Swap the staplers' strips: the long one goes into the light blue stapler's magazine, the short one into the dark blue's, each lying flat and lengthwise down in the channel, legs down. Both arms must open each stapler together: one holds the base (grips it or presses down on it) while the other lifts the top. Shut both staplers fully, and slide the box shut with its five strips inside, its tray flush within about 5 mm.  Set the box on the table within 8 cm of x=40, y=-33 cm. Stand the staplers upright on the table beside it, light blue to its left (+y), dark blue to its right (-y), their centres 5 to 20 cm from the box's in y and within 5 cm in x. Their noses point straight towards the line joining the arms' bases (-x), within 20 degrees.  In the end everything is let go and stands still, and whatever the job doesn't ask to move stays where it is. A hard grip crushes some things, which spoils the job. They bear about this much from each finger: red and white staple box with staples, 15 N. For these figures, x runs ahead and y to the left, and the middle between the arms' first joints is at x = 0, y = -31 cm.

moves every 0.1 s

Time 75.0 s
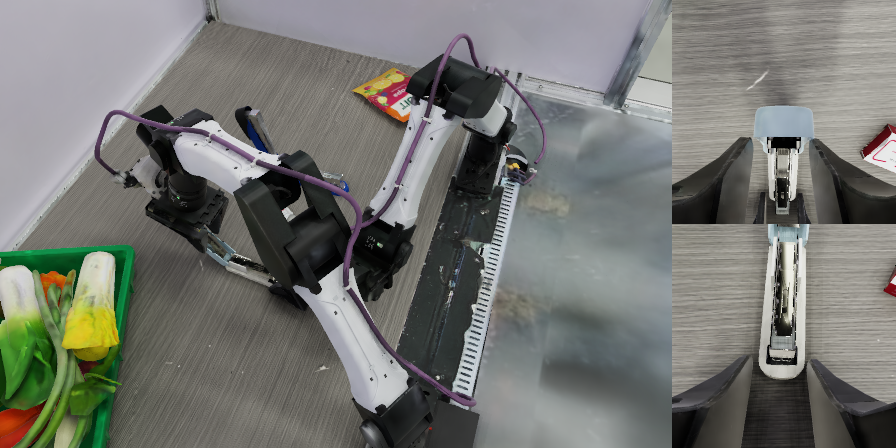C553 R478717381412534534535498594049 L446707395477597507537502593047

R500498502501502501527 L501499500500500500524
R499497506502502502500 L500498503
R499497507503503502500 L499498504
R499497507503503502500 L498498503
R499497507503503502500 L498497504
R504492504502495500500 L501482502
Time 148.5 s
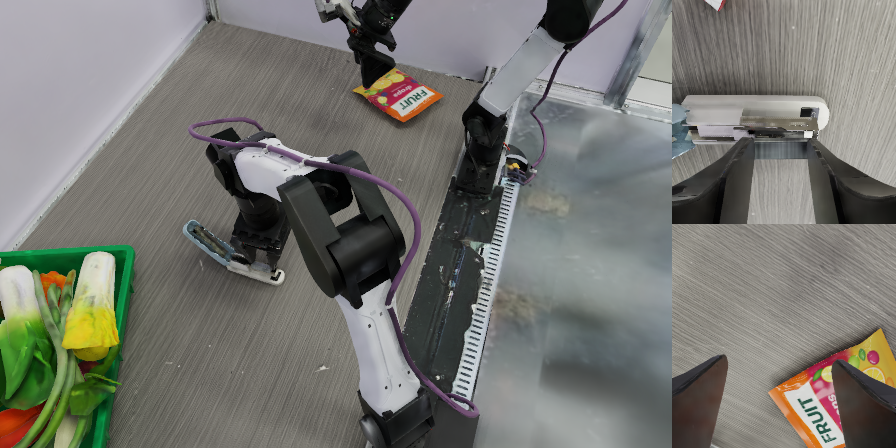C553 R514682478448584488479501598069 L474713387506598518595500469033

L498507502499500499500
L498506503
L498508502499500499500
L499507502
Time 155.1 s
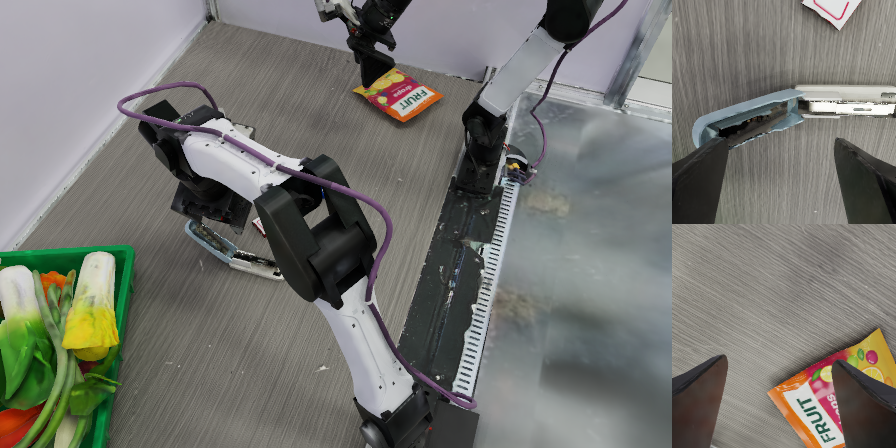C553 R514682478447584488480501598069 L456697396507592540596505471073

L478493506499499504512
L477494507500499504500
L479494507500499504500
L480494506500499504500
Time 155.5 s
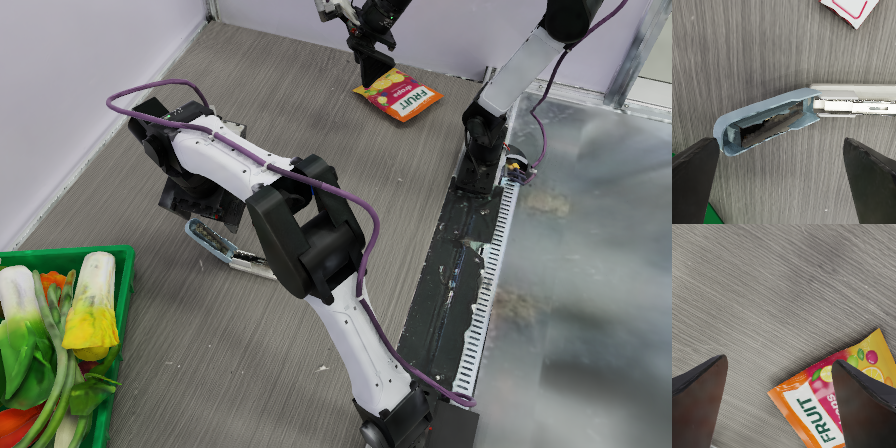C553 R514682478447584488480501598069 L452697397507592539596505472079

L481493506500499504500
L483493506500499504500
L485494505501499504500
L488495504500499504500
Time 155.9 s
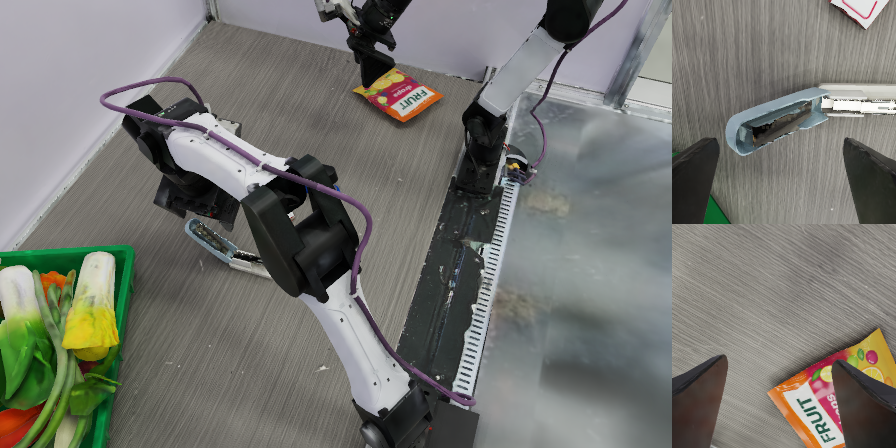C553 R514682478447584488480501598069 L451696398507592539596505472079

L488495503500499504500
L488495504501499504500
L488495504501499505500
L489495504501499504500
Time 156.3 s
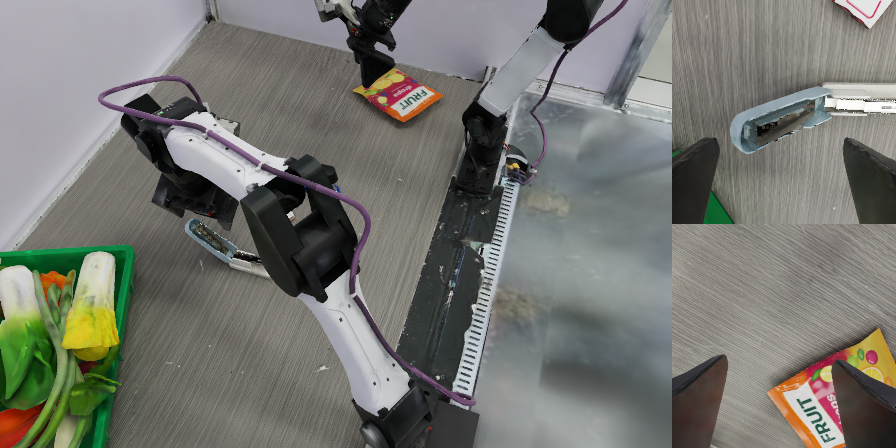C553 R514682478447584488480501598069 L450696398506592539596505472079

L491496503501500504500
L494497503
L497500501
L498500501
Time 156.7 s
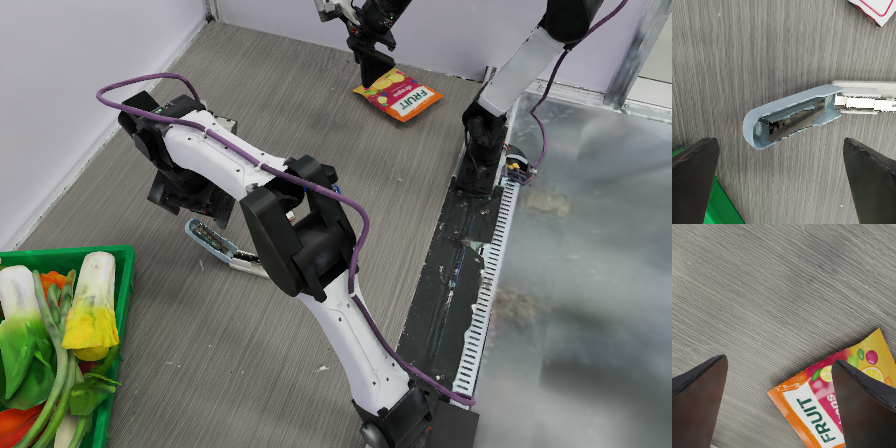C553 R514682478447584488480501598069 L448695398504592539596508472079

hold
hold
hold
hold
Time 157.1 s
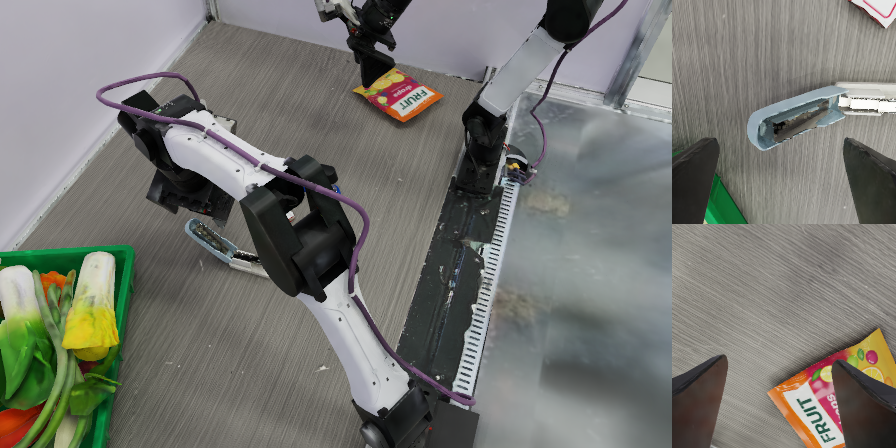C553 R514682478447584488480501598069 L447695399503592540596509472079

hold
L502501499
L502501499
L503506498498499494500
L504511497496499489500
L504517497496498489500
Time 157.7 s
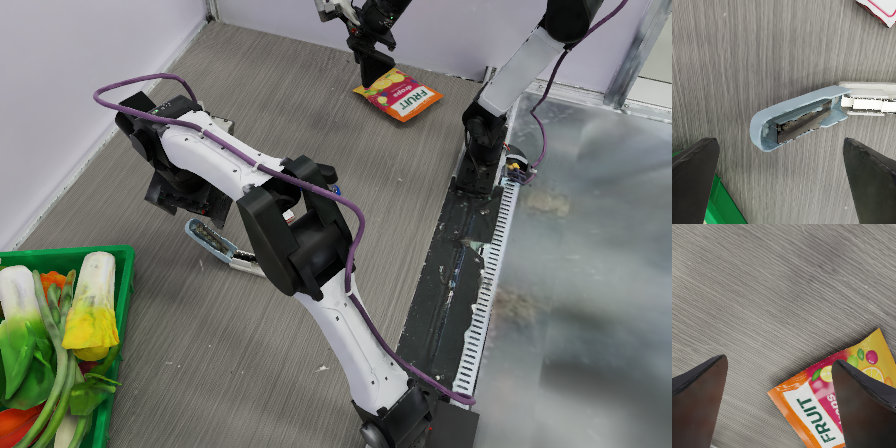C553 R514682478447584488480501598069 L446697399504592538596507473079

L507522498497499489500
L512523497498500491500
L513522499500500492500
L511519500500500494500
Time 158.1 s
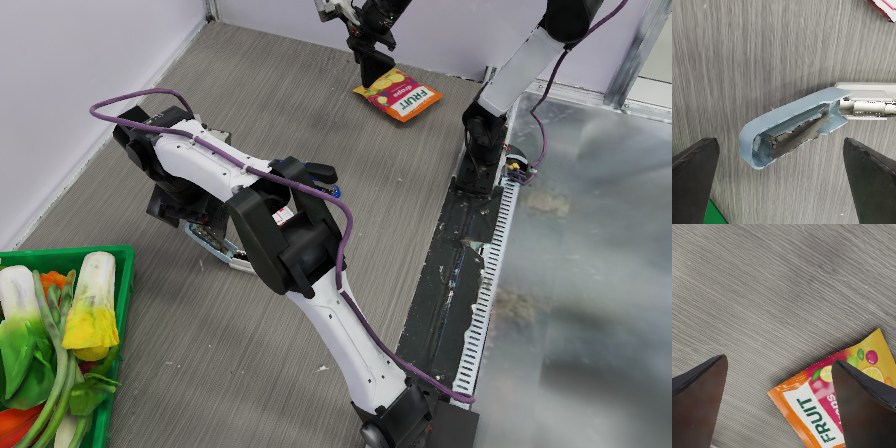C553 R514682478447584488480501598069 L447703397509593535596501473079

L508511503502500495500
L505504505503500497500
L505502505503500497500
L509499503502500496496
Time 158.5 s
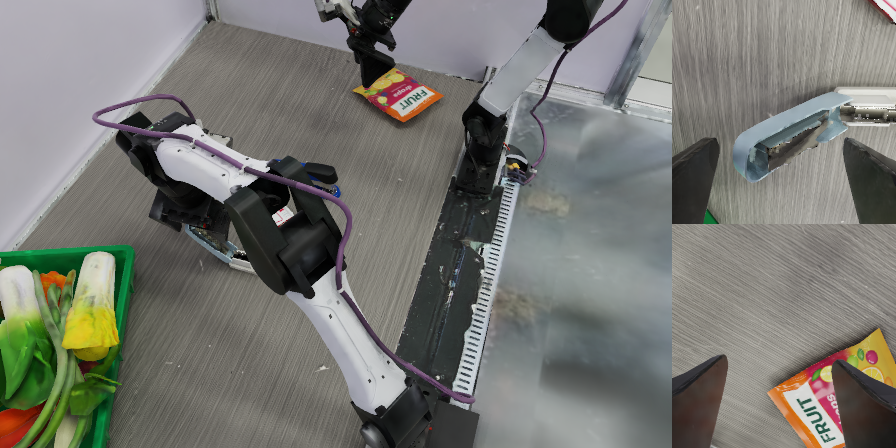C553 R514682478447584488480501598069 L447705397509593535596501473079

L513496501502500496500
L515493500501500496488
L516490499501500497491
L515483501502500499479
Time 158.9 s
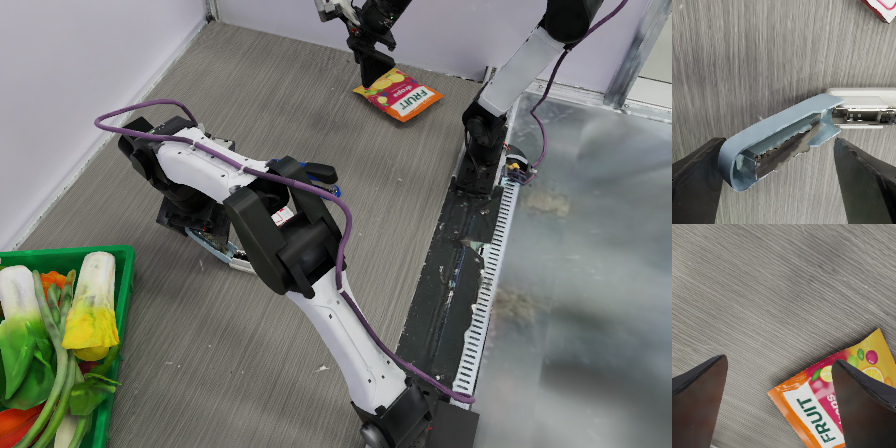C553 R514682478447584488480501598069 L449707396511593534596498473065

L515478500502499499485
L523471498504499502484
L530464497505499505494
L537468495507500512500
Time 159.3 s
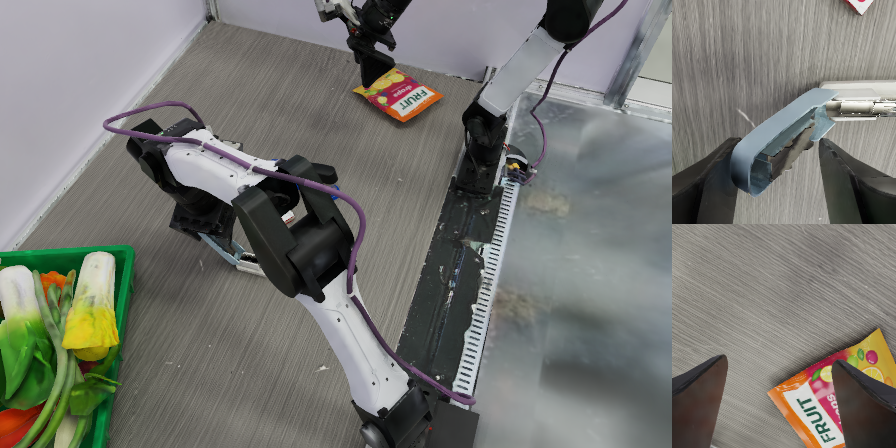C553 R514682478447584488480501598069 L454704393511593535596498473048

L535472499509500520500
L529484500510499526504
L521491502511498530500
L513497505512497531508
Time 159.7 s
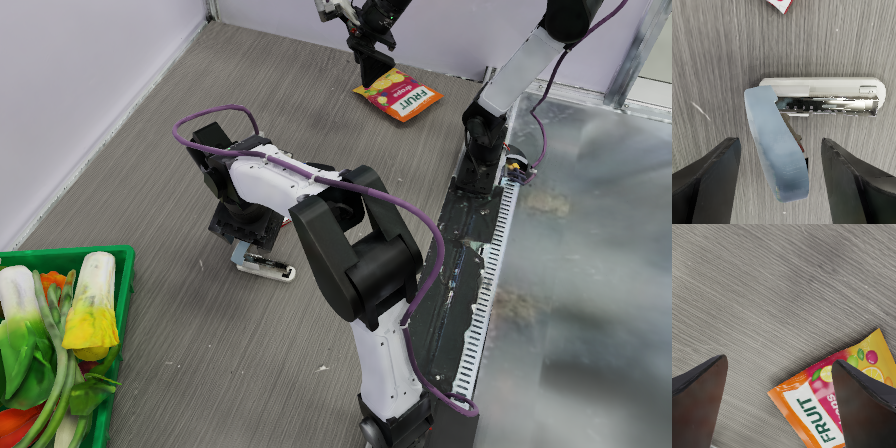C553 R514682478447584488480501598069 L469704389496592538594516469052

L508499507513496530506
L498493511512495524500
L495490513512495521506
L493489513512495519505
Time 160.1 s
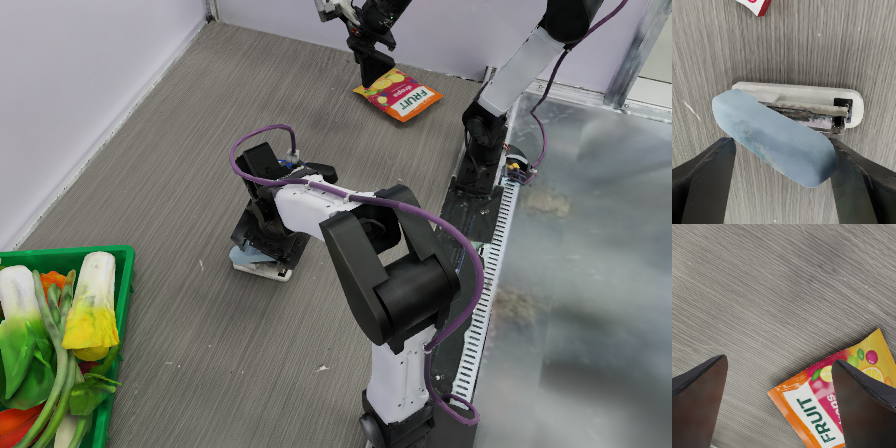C553 R514682478447584488480501598069 L473709388480588543589535470060

L498491509510495517500
L503490507509496512514
L501487509508496509514
L500485508508496507510
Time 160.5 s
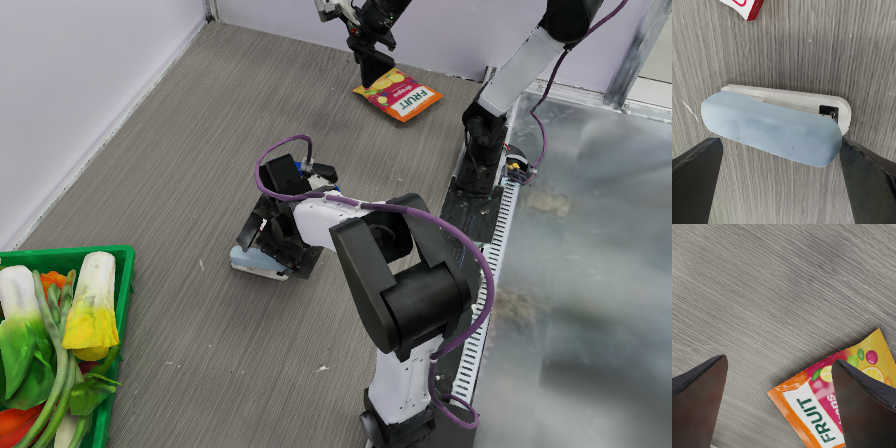C553 R514682478447584488480501598069 L475711388473585545585543471075

L502485507507496506500
L505488505506497505500
L506489504505497504500
L504489503505497504500
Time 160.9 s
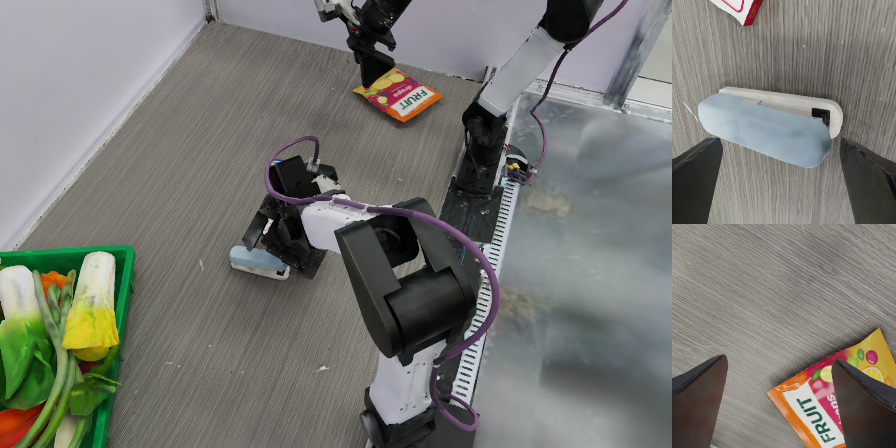C553 R514682478447584488480501598069 L477711388471584546585545471075

L501489504505497504500
L499488504505497504500
L498487505505497503500
L499487505505497503500
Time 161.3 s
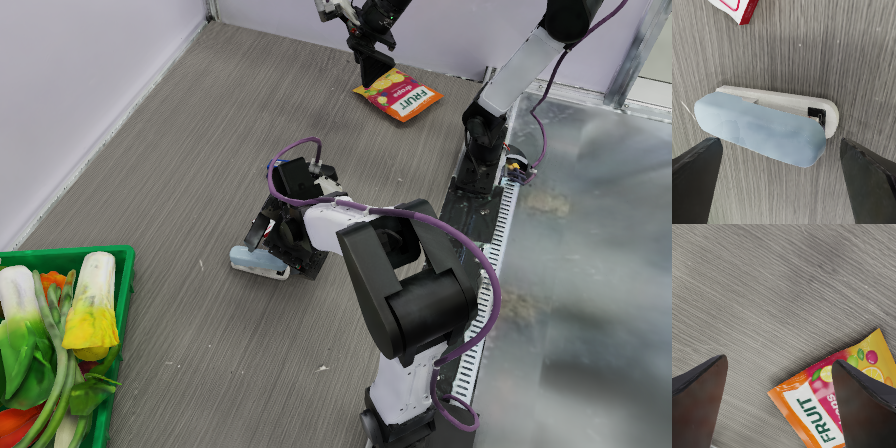C553 R514682478447584488480501598069 L477711388470584546585545472075

L499487505505497503500
L499489505504498503500
L499493503503498502500
L499498501
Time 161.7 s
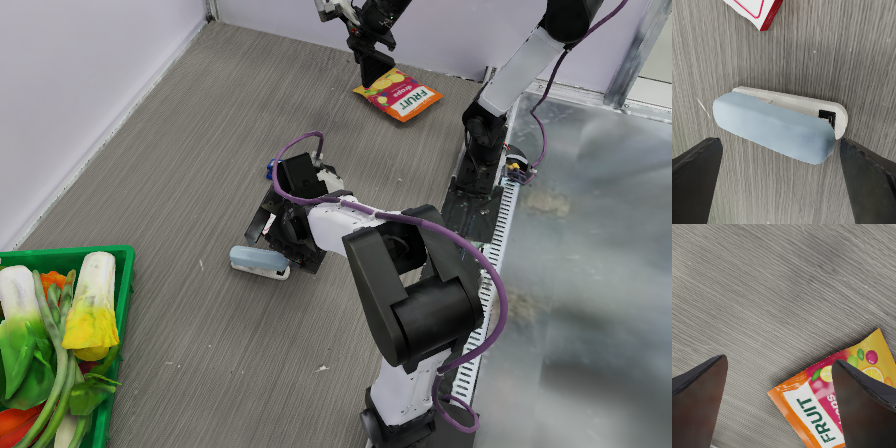C553 R514682478447584488480501598069 L477708389467581549584549476075

hold
hold
hold
hold
L505500499496500492493
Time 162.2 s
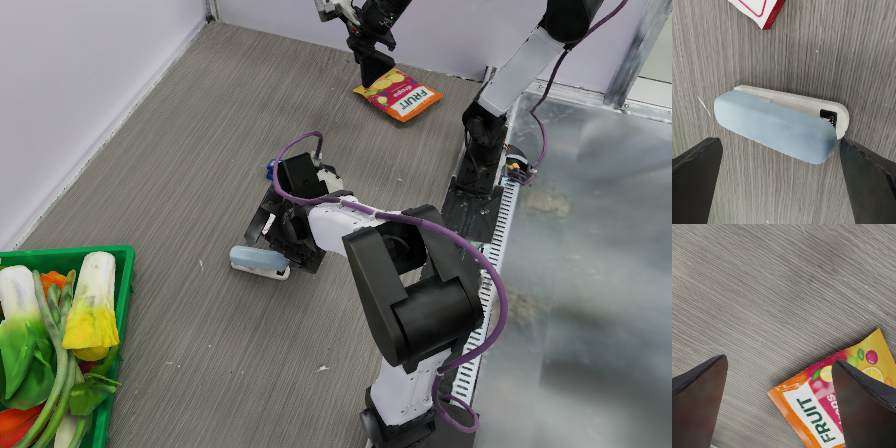C553 R514682478447584488480501598069 L477708389467581549584549477074

L509498498493500485493
L513496498490499478488
L516497499489499473493
L520504493486498469488
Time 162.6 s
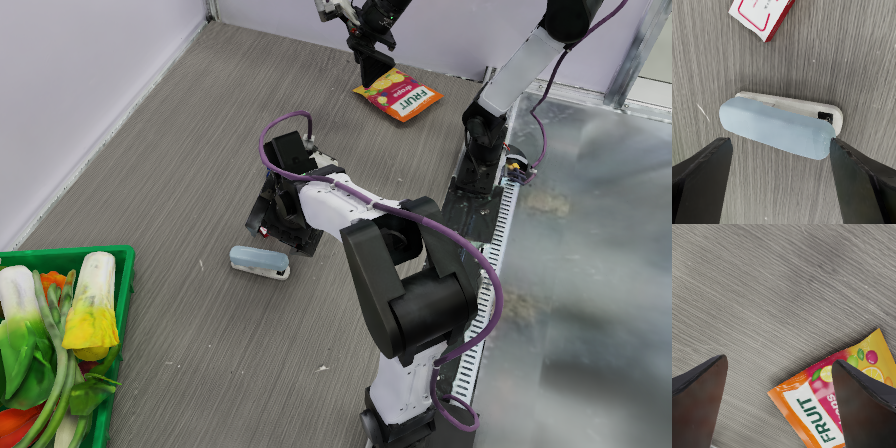C553 R514682478447584488480501598069 L478703392477586546590537476061

L524510486483499467492
L526512485484499468489
L526512485485499469494
L522517486489499476500
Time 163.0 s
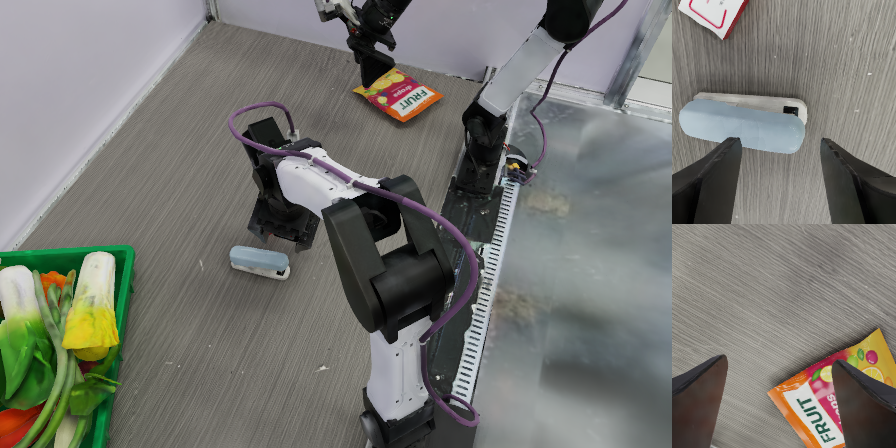C553 R514682478447584488480501598069 L482704391496593536596513476050

L518522488491500482500
L514518490494500488500
L511518492495501490500
L509519491496500491500
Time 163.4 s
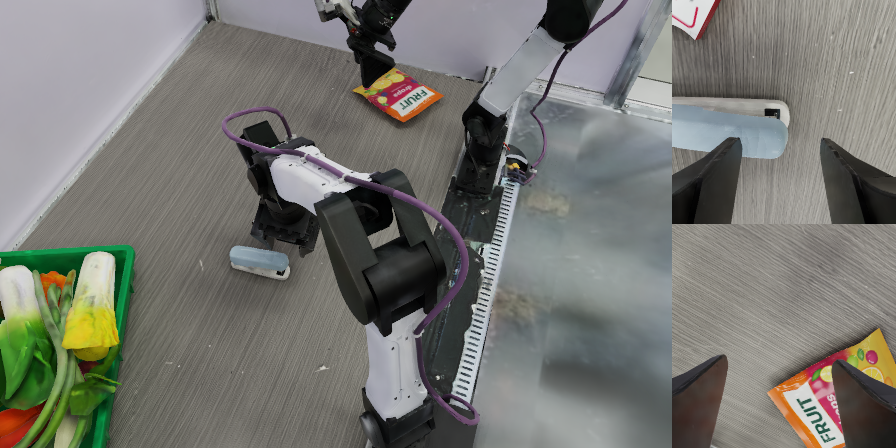C553 R514682478447584488480501598069 L484706390502594534597506476050

L509519491496501492500
L508517492496500493500
L506513495497500493500
L504510497498500494500
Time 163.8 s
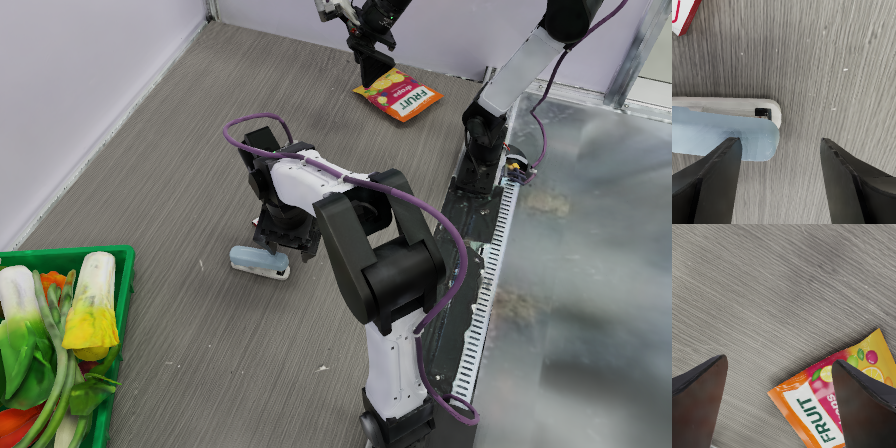C553 R514682478447584488480501598069 L485708389503595532597505476050

L505506496498500494500
L505501497497500494500
L505496497497500494500
L504491497497500495500
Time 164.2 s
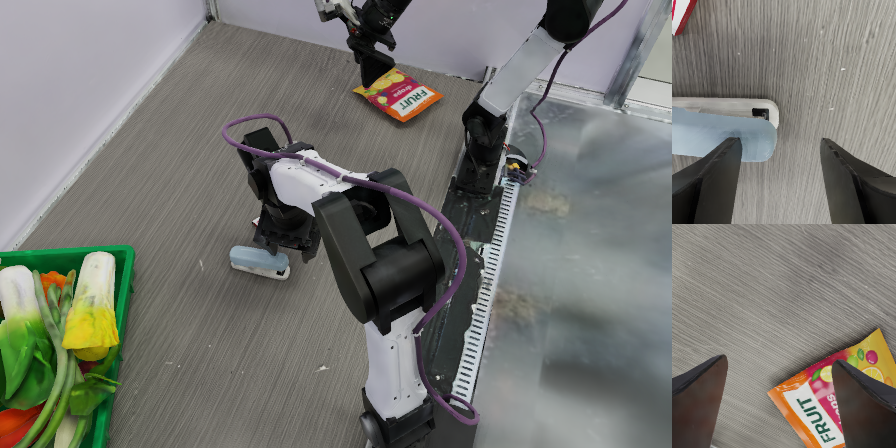C553 R514682478447584488480501598069 L485708388505595532597503476050

L504492498498501495500
L503494498498500495500
L504497497498500495500
L504498497498500496500
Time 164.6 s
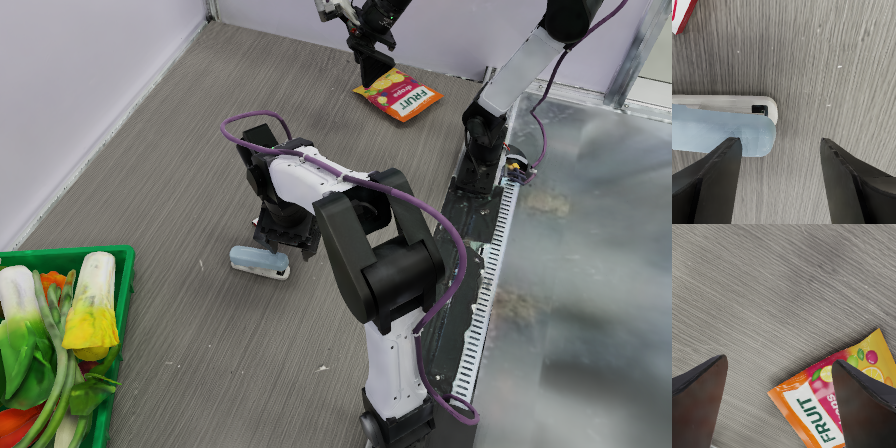C553 R514682478447584488480501598069 L486707388505595531597503476050

L503497498499500496500
L503497498499500496500
L502498499499500496500
hold
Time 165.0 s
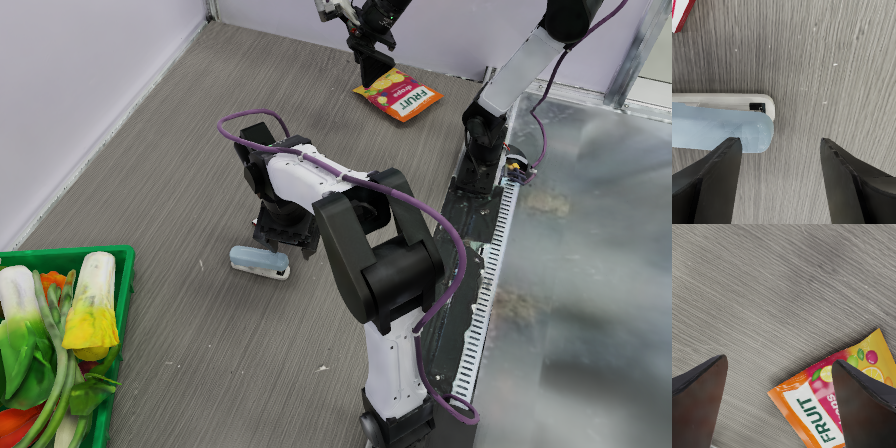C553 R514682478447584488480501598069 L486706388507595531597500476050

L502502499
L502503498
L501502499
hold
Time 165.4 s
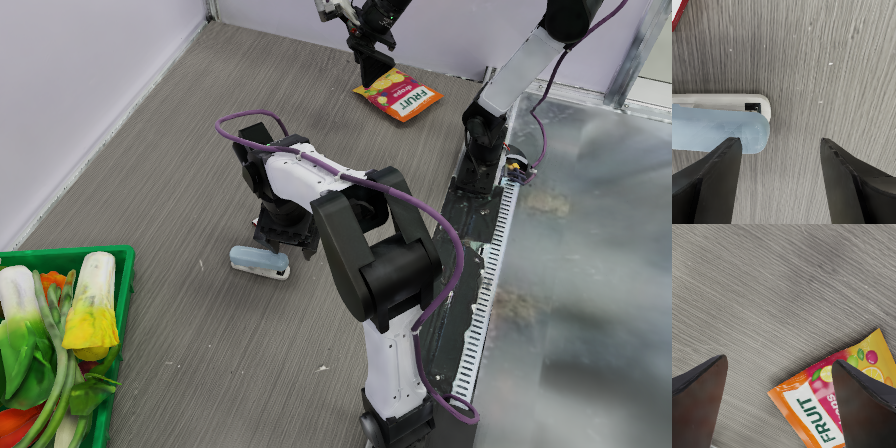C553 R514682478447584488480501598069 L486706388509595531597498476050

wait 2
L501484497
L502467494500499501500
L495457476503492502500
L488451459506485503500
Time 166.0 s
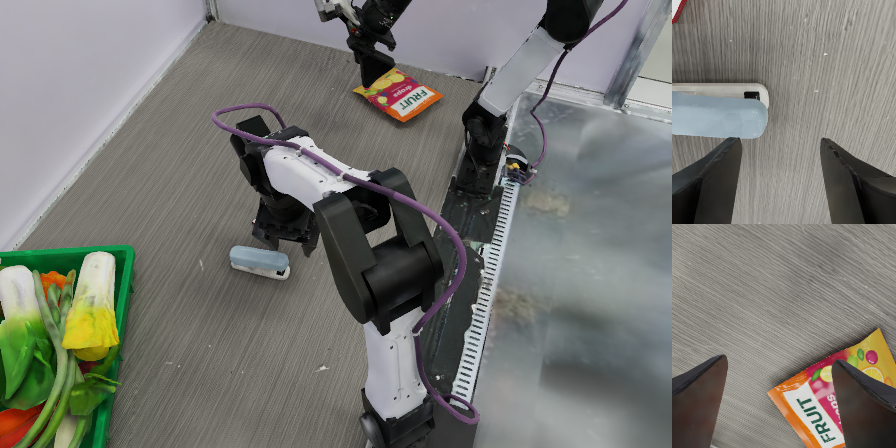C553 R514682478447584488480501598069 L486703387510595529597497476050

L481451438508478503500
L480457427508474502500
L484467429506477500500
L488475434504481499500
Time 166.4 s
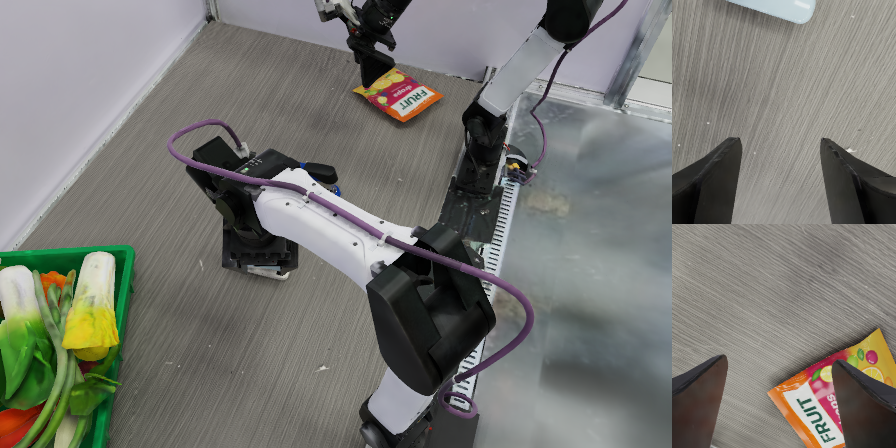C553 R514682478447584488480501598069 L477687368496592540600503502050

L494482451502489498500
L499488463500496498500
L505494480
L507496491500504500500
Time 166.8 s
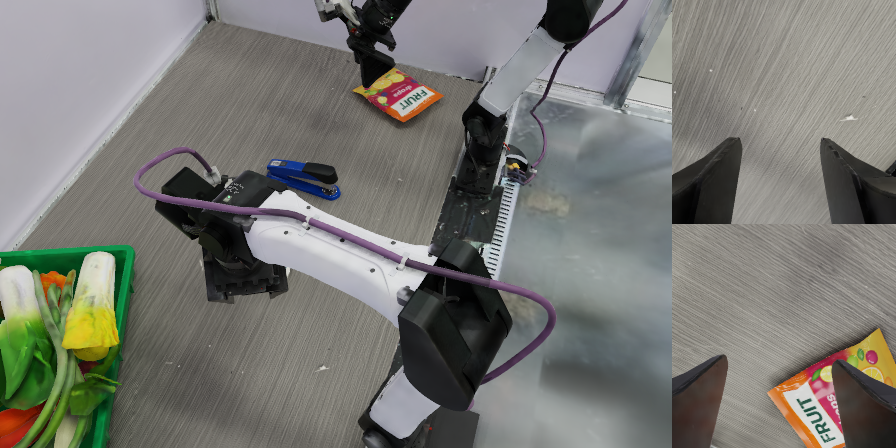C553 R514682478447584488480501598069 L474683355494592539599500516050

L505494498501505502500
L503494499502504503500
L502494500502503503500
L502494500502502503500
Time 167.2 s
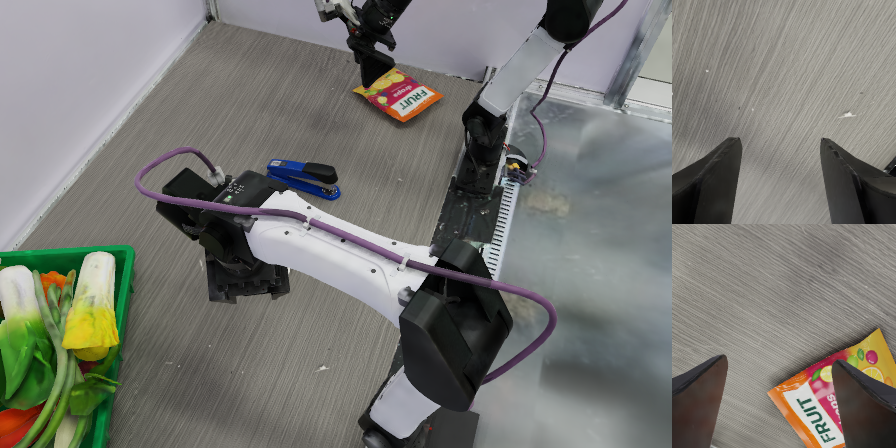C553 R514682478447584488480501598069 L475683355495592540599500513050

L502495500502502502500
L502497500
hold
L501502499
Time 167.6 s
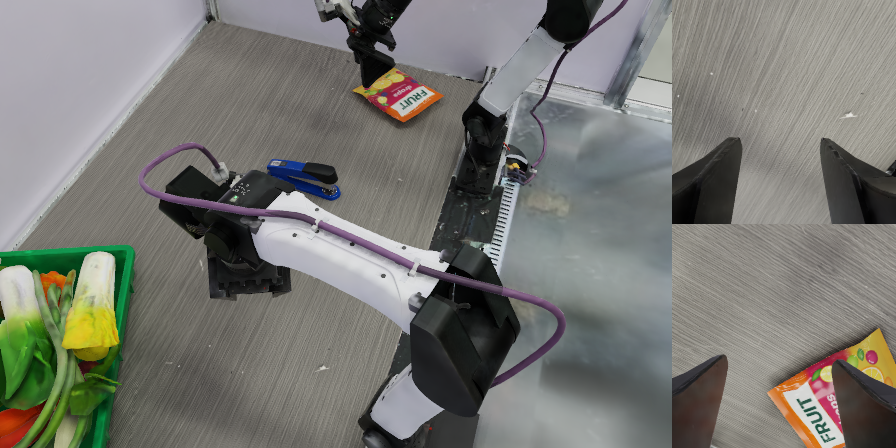C553 R514682478447584488480501598069 L475681355493591542599502512050

L500502499
L500502499
L500502499
L500502499
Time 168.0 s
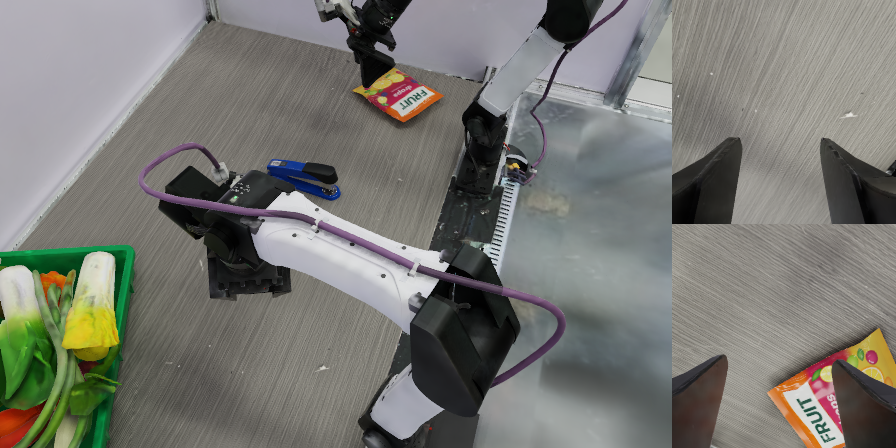C553 R514682478447584488480501598069 L475681355493591542599502512050

L500502499
L500502499
hold
hold
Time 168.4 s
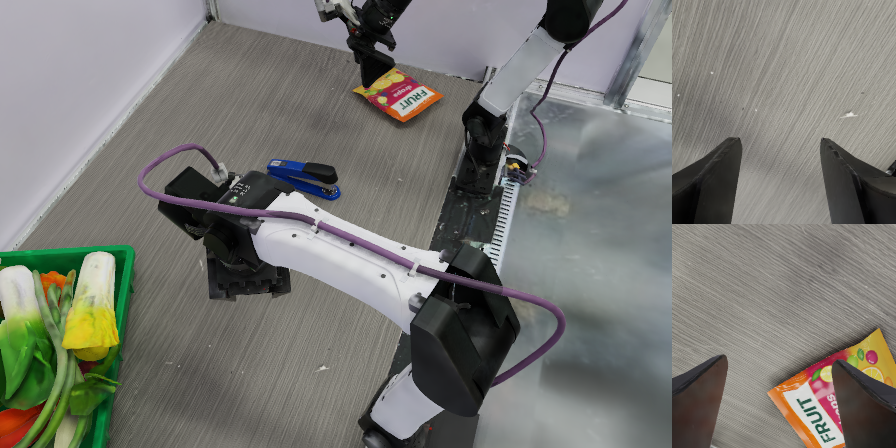C553 R514682478447584488480501598069 L475681355493591542599502512050

hold
hold
hold
hold
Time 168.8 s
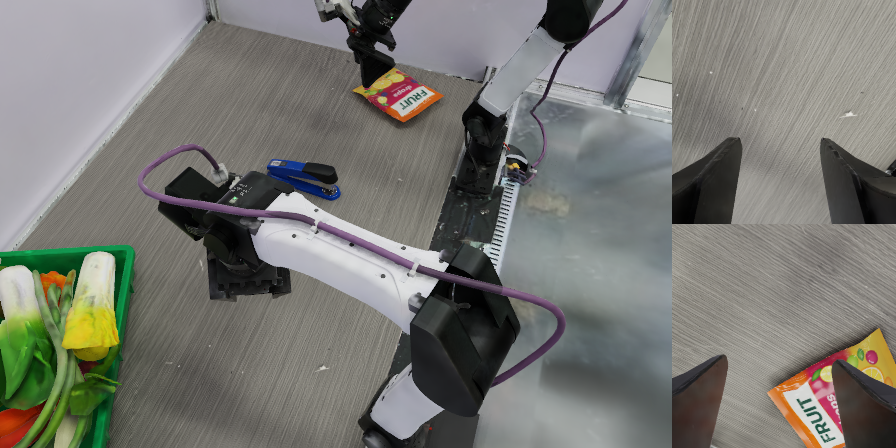C553 R514682478447584488480501598069 L475682354494591541599502512050

hold
hold
hold
hold
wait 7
done
